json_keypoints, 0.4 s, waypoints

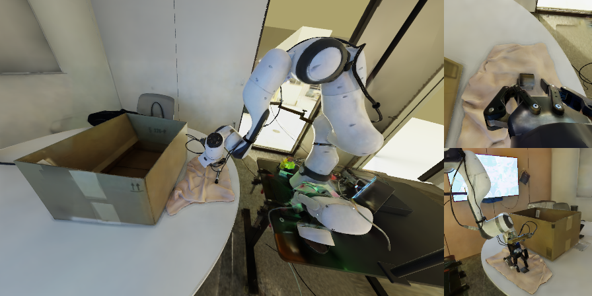R 518 -109 25, 2 -57 -82, -100 -6 2, 58. Camera 454 536 553, 4 -85 -53, -98 -13 14
{"arm": {"points": [515.1, -40.9, 123.5, 556.4, -106.3, 23.9, 478.9, -111.2, 25.3]}}

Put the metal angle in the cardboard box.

{"arm": {"points": [521.5, -43.1, 117.5, 561.6, -109.7, 19.0, 487.8, -113.5, 19.2]}}
